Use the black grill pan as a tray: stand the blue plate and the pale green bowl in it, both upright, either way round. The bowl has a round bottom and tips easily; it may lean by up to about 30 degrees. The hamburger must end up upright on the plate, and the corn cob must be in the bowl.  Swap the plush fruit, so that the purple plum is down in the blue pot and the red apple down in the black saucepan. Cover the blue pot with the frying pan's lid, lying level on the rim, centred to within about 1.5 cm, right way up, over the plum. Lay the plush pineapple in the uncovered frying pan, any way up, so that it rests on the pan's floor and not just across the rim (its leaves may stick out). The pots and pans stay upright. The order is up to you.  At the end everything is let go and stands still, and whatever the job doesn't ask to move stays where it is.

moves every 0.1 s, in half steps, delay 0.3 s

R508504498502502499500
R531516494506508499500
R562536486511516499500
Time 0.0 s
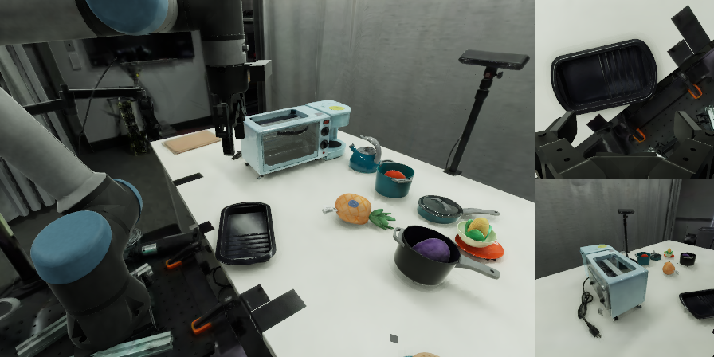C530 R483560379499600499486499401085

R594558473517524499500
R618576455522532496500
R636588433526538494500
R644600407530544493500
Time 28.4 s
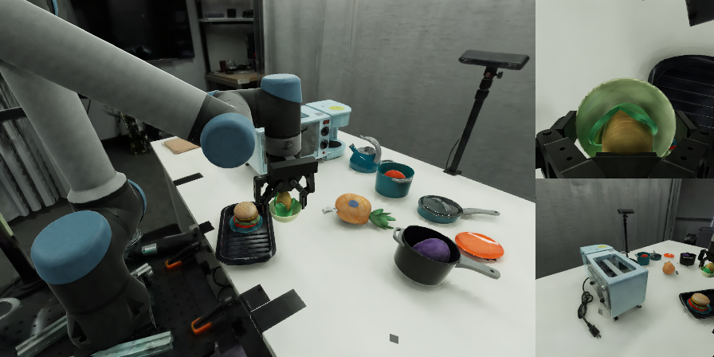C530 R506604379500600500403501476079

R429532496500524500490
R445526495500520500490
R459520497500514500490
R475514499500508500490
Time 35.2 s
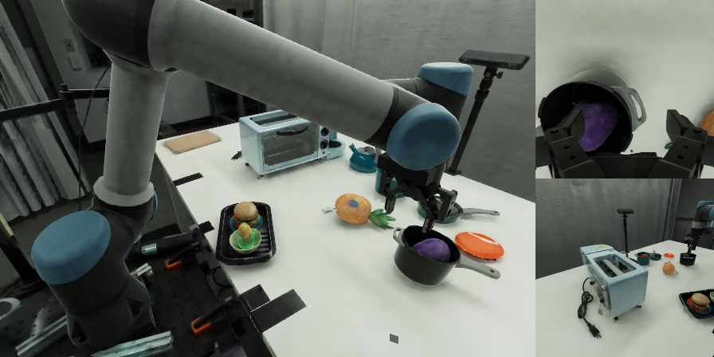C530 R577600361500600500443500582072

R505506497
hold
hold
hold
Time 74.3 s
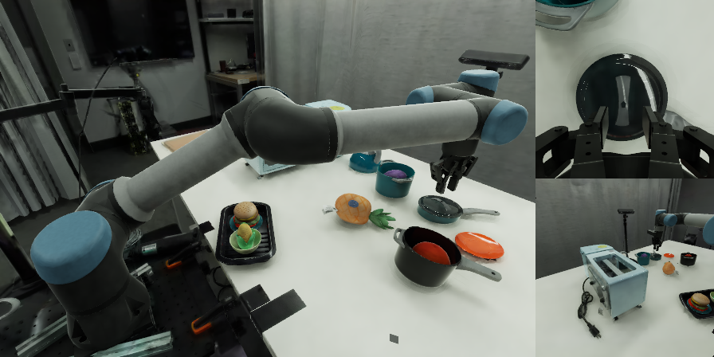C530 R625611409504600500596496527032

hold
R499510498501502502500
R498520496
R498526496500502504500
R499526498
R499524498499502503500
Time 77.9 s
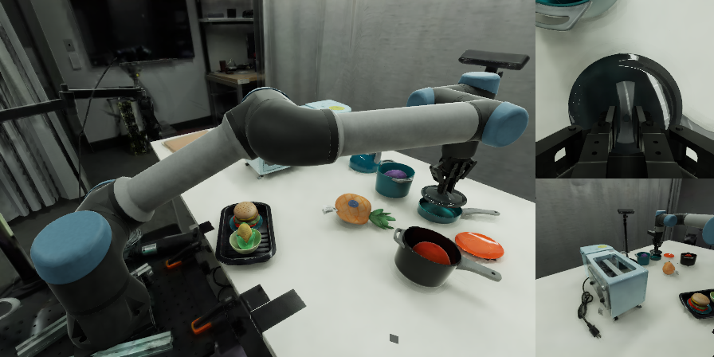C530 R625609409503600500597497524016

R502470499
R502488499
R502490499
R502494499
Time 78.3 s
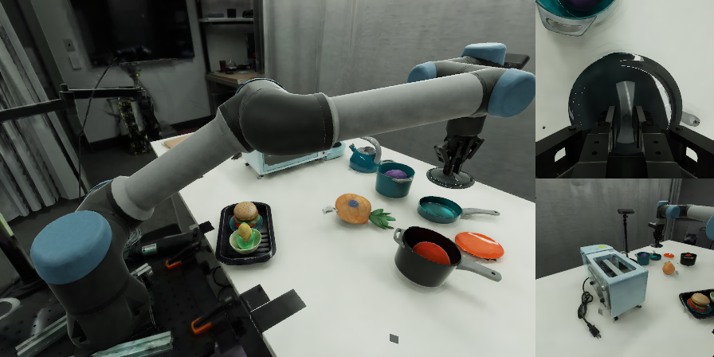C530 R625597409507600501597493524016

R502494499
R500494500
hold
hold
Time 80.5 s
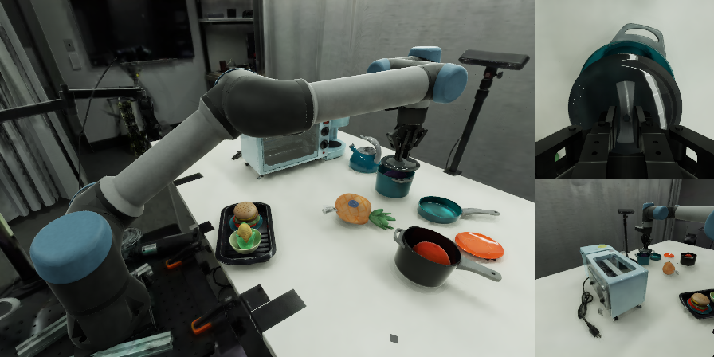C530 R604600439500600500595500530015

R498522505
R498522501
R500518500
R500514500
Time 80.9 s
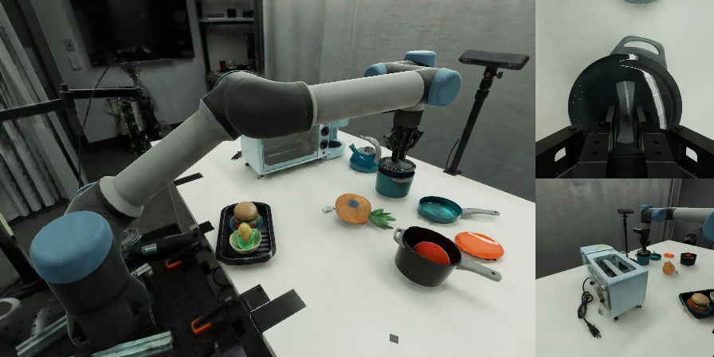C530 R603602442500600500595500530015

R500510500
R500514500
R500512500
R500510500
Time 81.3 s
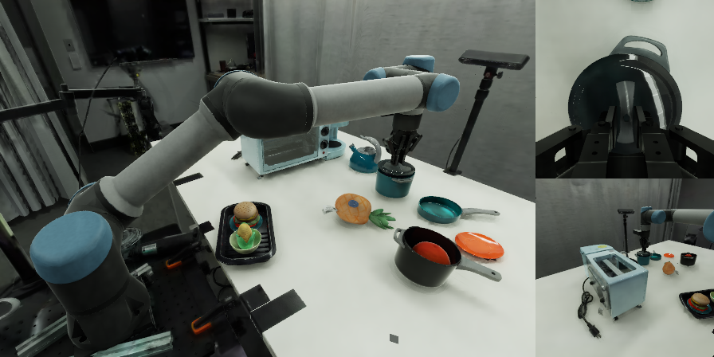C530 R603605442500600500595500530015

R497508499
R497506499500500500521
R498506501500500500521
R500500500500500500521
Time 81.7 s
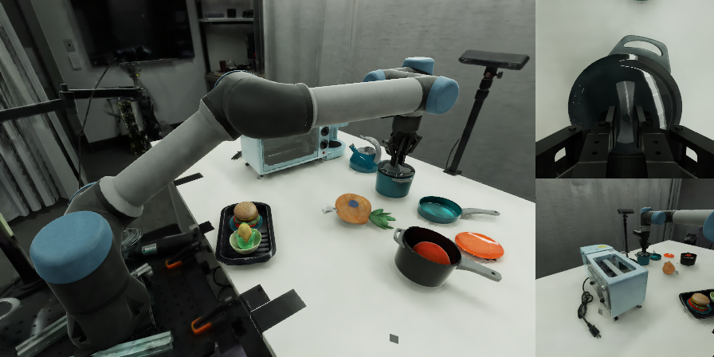C530 R603606442500600500595500530015

R500498500500500500513
hold
hold
hold
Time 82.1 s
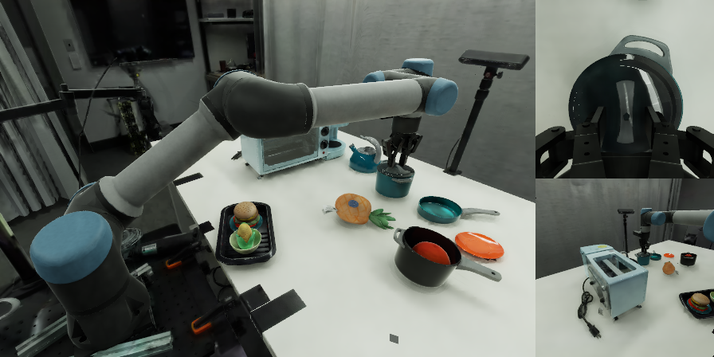C530 R603607442500600500595500530036

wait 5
R500486500500500500509
R500472500500500500509
R500460500500500500540
R500458500500500500540
R502472499500500500539
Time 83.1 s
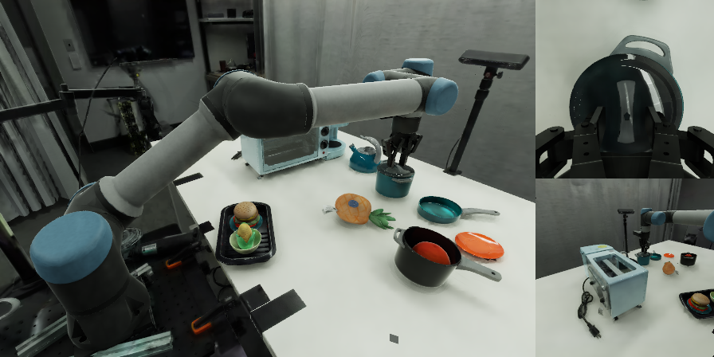C530 R603606442500600500595500530040

R503488501500500500527
R503500501500500500515
hold
R500504500
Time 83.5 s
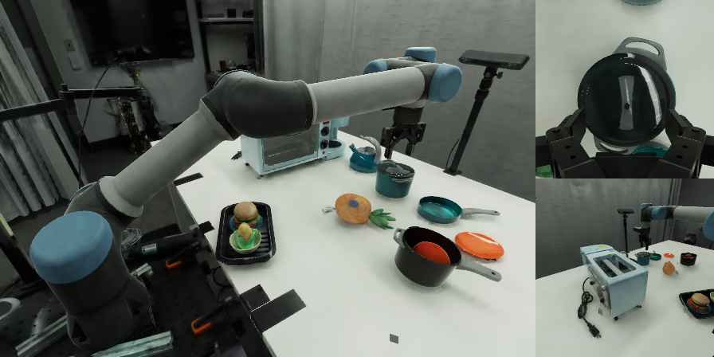C530 R603600442500600500595500530076

R500504500
R500504500
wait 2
R499502498
R496502491500494500500
R491500480500488500500
R483496468500482500500
R476492458502476499500
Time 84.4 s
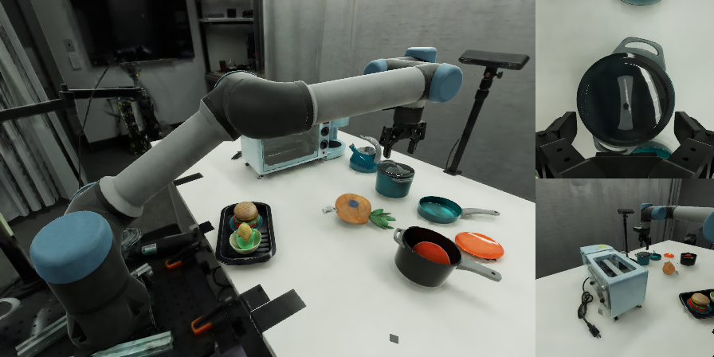C530 R603600442499600500595501530085

R464494448501472497500
R456494441501468497500
R445498435499466498500
R435500433500464500500
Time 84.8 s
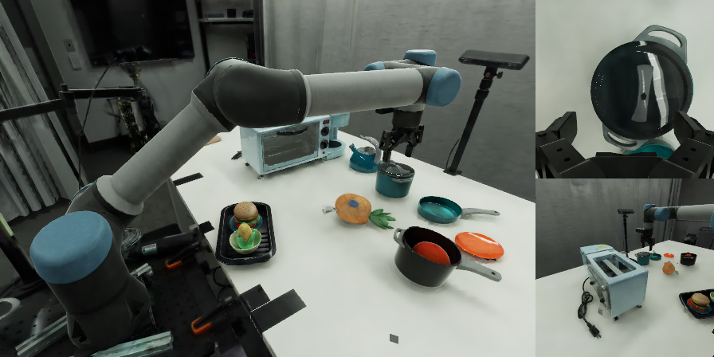C530 R600601436499600500591501542085

R423504430500462500500
R416508429502462499500
R412508431501464497500
R409510435501466497500
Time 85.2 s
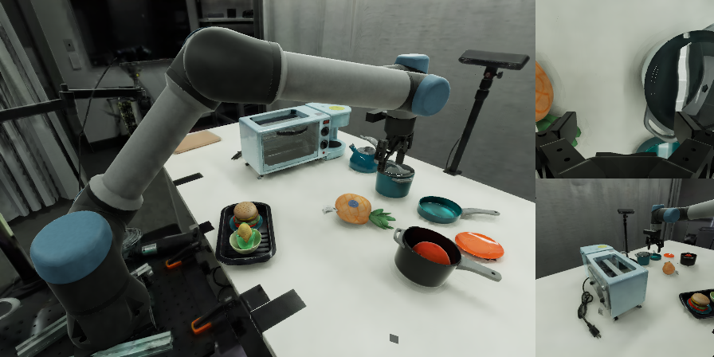C530 R589603425499600499580501560085

R410512441500468500500
R418514448500472500500
R429512458500478500500
R445508468501484497500
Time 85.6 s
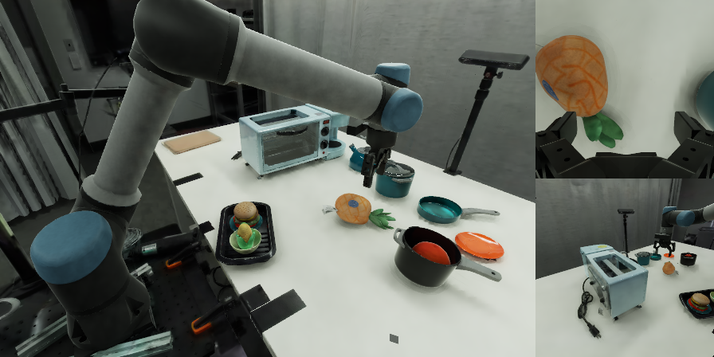C530 R573606413500600500564500577085

R466502481501490497500
R487498491
R496494497
R499494498
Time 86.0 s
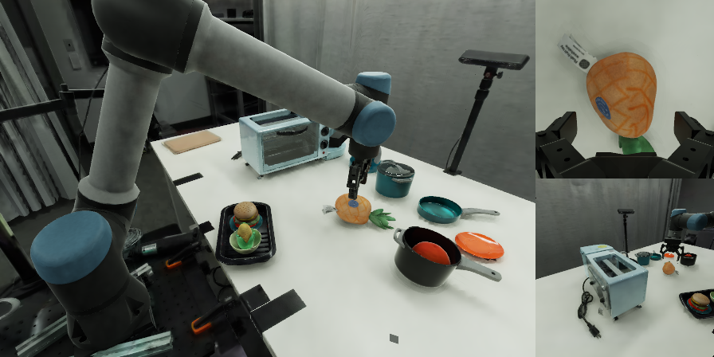C530 R560609405500600500553501585085

R499494498
R499494498
R499494498
hold
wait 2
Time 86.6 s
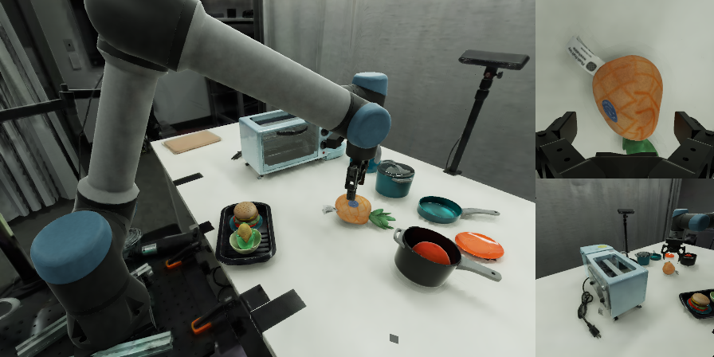C530 R559608405500600500552500586085

hold
R499508503500490500500
R497516508500482500500
R496524511501474502500
R496526511501474502500
R497528508501482502500
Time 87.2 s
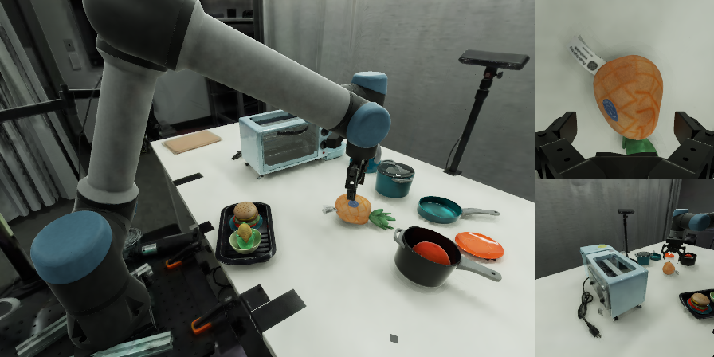C530 R559609405501600500549500587085

R496528506498490501500
R498532505
R497534504
R499536503
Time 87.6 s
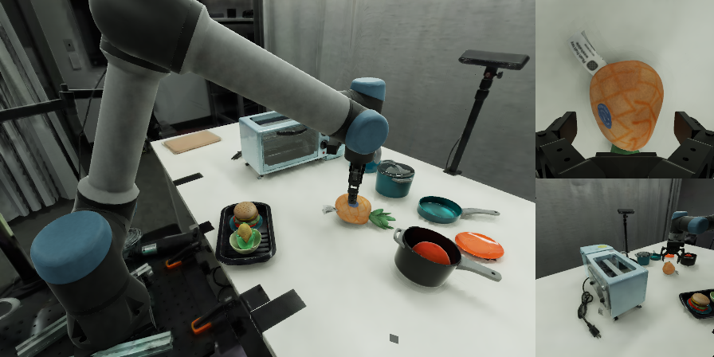C530 R559612406500600500537499593085

R496534502
R499536503
R497536504
R499532503
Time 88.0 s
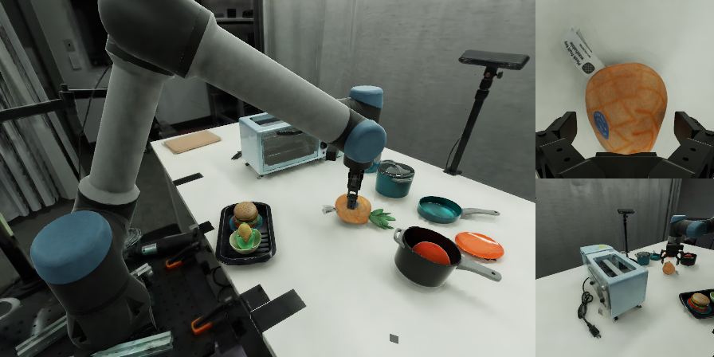C530 R559617406500600500536500593085

R496526502
R498518501
R498512501
R498508501500500500460
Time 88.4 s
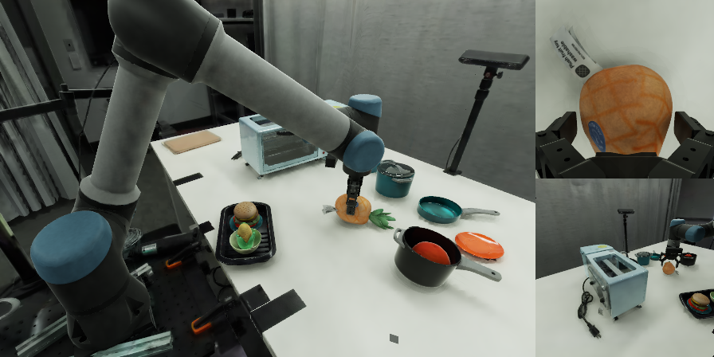C530 R559622406500600500536500593085

R499508503500500500460
R499506503500500500460
R501504502500500500460
R500502500500500500460
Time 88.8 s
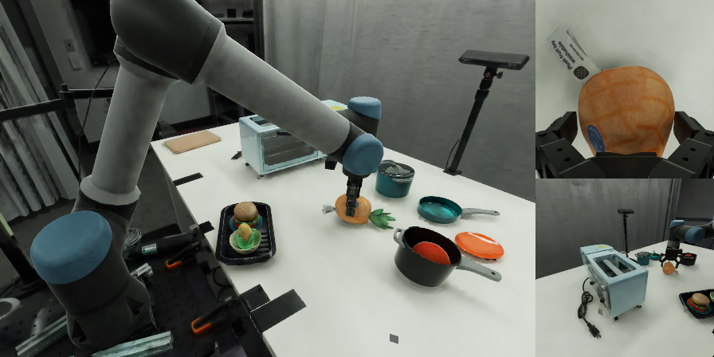C530 R559623406500600500536500593077

R500502500500500500460
R498502501500500500460
hold
hold
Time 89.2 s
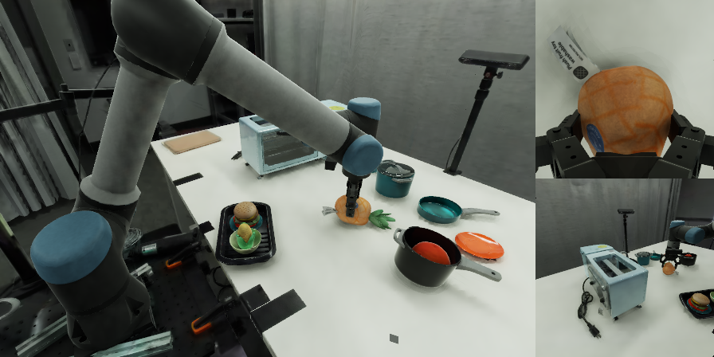C530 R559623406500600500536500593069

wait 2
R498474501
R498446501
R501406502
R501386502
R503388501
R501404502
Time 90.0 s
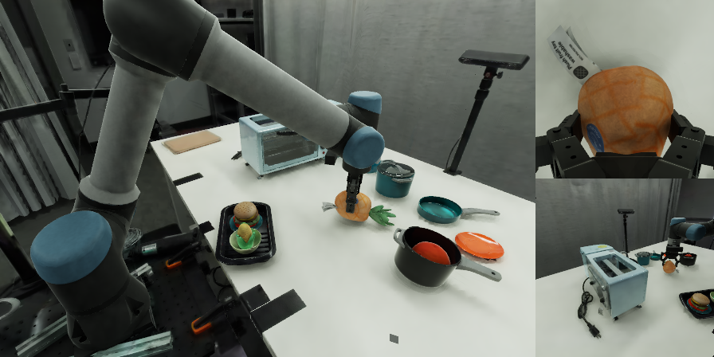C530 R558618406500600500536500593069

R504444503
R503472501
R503494501
R501494502
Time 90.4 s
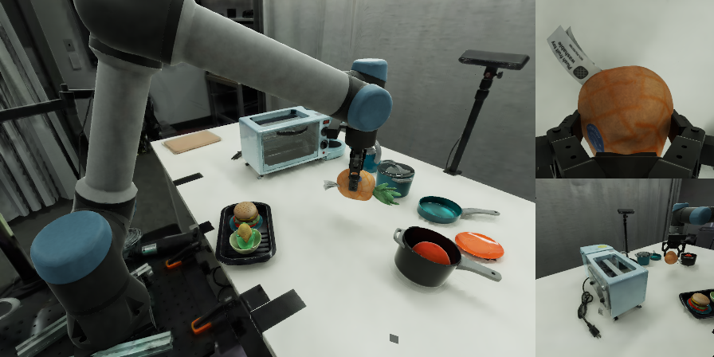C530 R558600406500600500536501593069

R501494502
R501494502
hold
hold
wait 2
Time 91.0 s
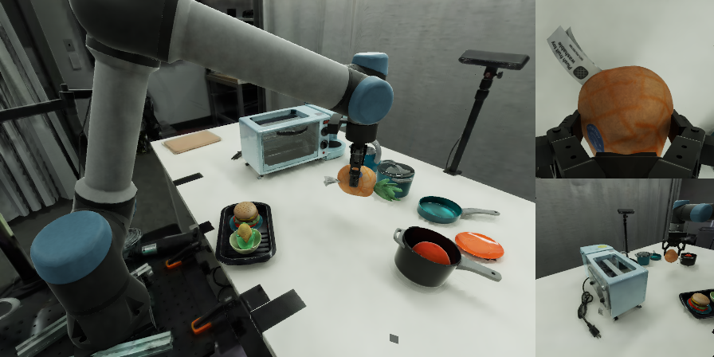C530 R559598407500600500536500593069

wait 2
R507500501500498500490
R528500502502492499490
R556500507504482498490
R584504509503470496490
R604508510502462495490
R621514509502456495490
R631518506503452492490
R637524504503448492490
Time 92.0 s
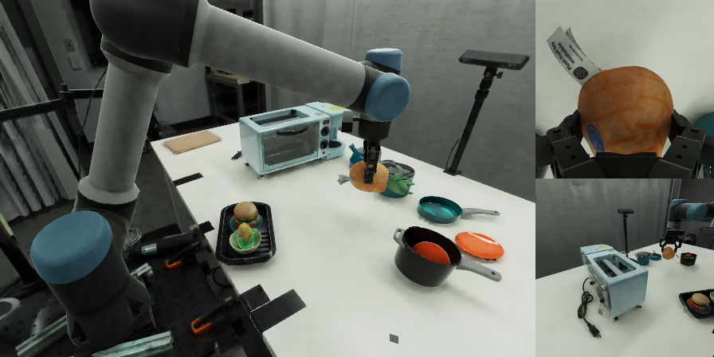C530 R570597408503600502523498597069

R634530503502446490490
R631534500500446491490
R622536495499448489490
R609538492498452492490
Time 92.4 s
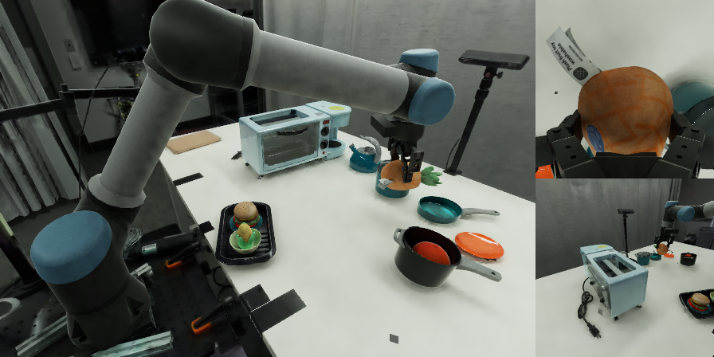C530 R594598410508600505492496600069

R592540489498458492490
R575536491497464495490
R553532490497474495490
R532524493499484498490
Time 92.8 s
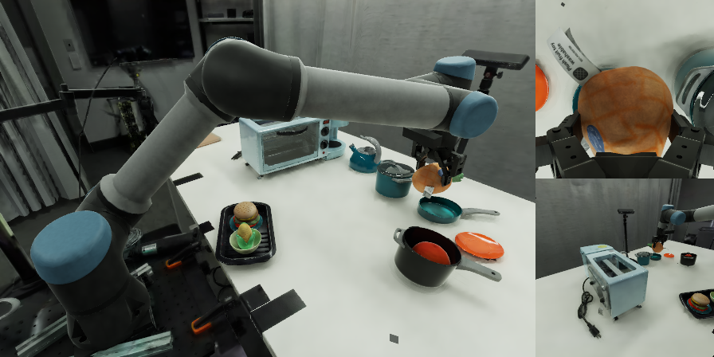C530 R615603410513599508461498592069

R513518494500494500490
R505514496
R500514496
R500514496
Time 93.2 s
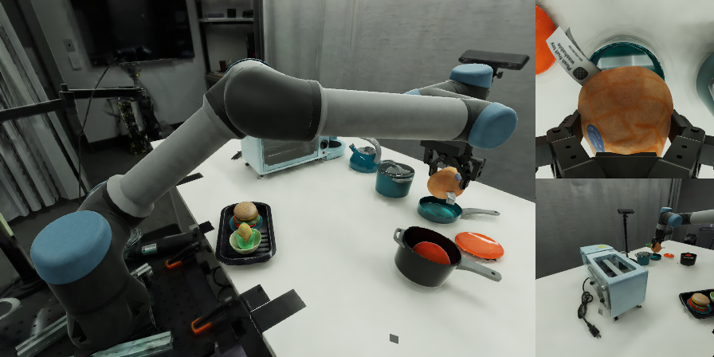C530 R625606409515598509447500585069

R498512496
R498512496
R498510496
R499506498
R499504498
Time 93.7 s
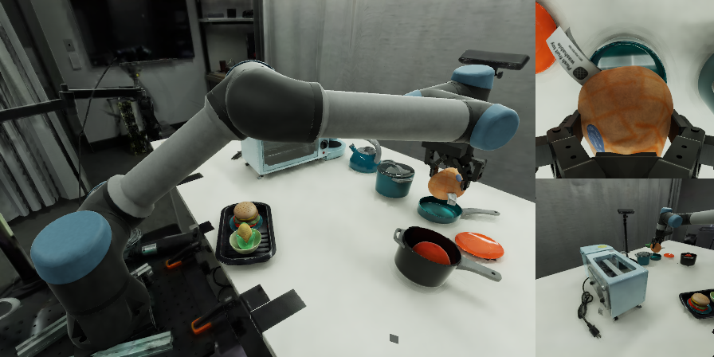C530 R625607409515598509447500585069

hold
hold
hold
hold
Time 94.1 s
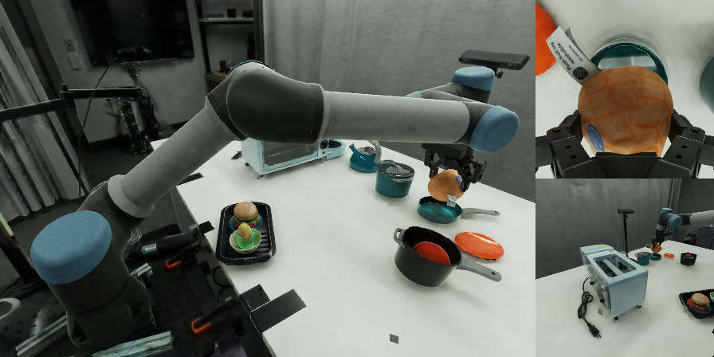C530 R625608409515598509447500585069

R501510502
R501522502
R501530502
R500530500
R500528500
R500528500
R498530501
R498530501
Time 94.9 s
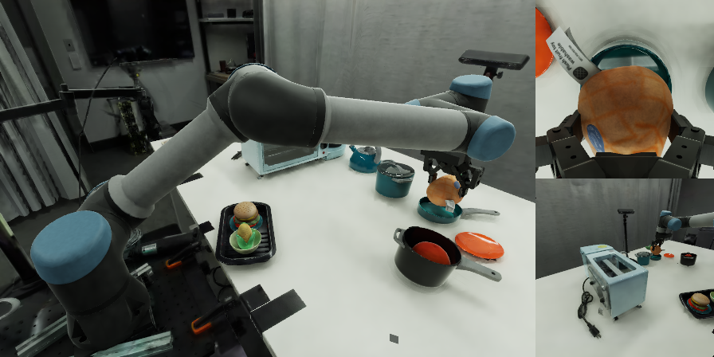C530 R625612409515598509447500585069

R498530501
R501530502
R501524502
R501520502
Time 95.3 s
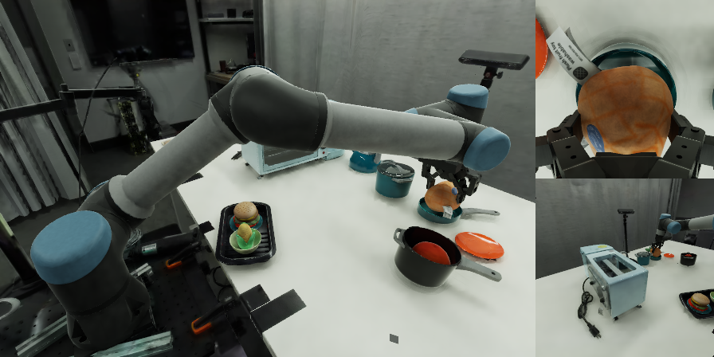C530 R625617409515598509447500585069

R498510501
R498506501
R498502501500500500516
R498500501500500500516
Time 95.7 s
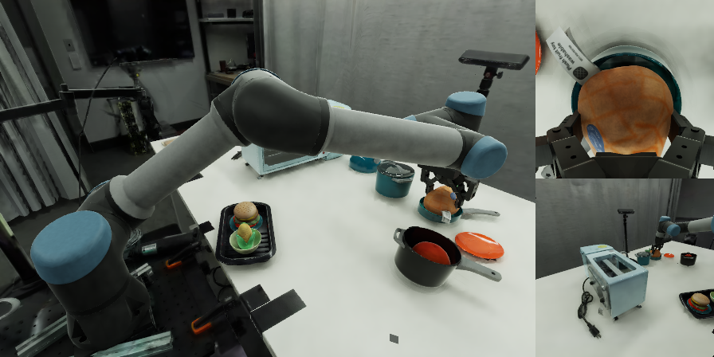C530 R625621409515598509447500585069

R498500501500500500516
R498500501500500500512
hold
hold
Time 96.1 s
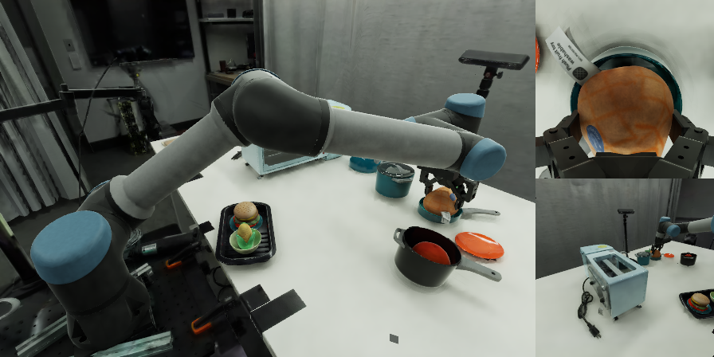C530 R625622409515598509447500585078

R501496502
R501496502
R501496502
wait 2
R496470497
R493444494
R489420492
R489418492
R489416492
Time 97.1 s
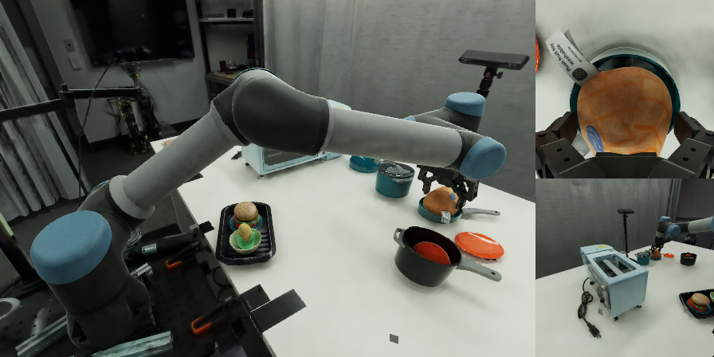C530 R625620409514599509447500585085

R491420491
R496448491
R499474494
R503494496
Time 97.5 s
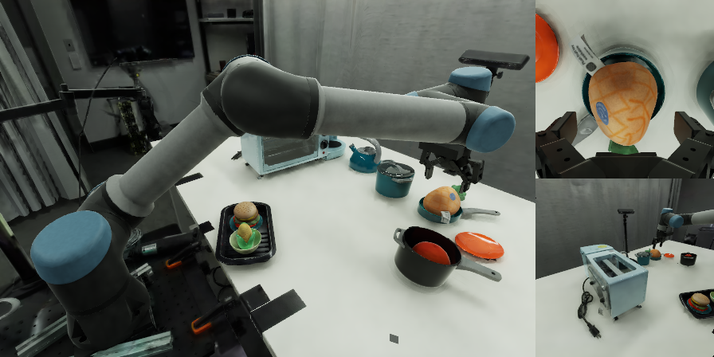C530 R622606408514599509447500585085

R503496496
R501498497
R501498497
hold
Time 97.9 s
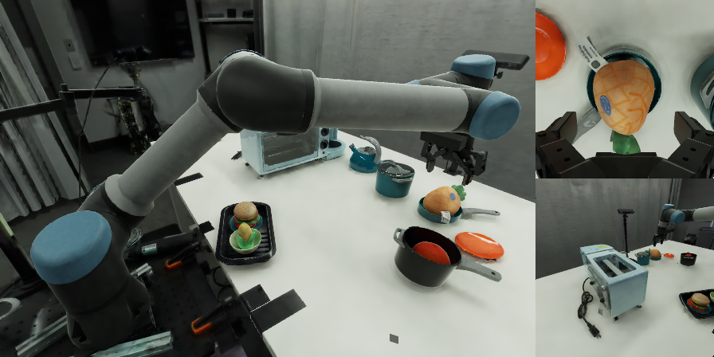C530 R622601407514599509447500585085

hold
hold
hold
hold
hold
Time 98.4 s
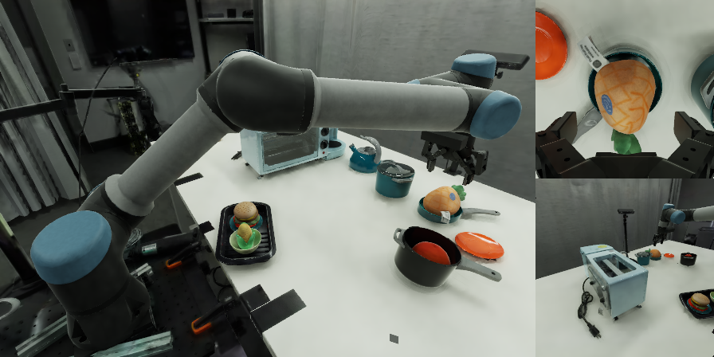C530 R622601407515598509447500585085

hold
hold
hold
hold
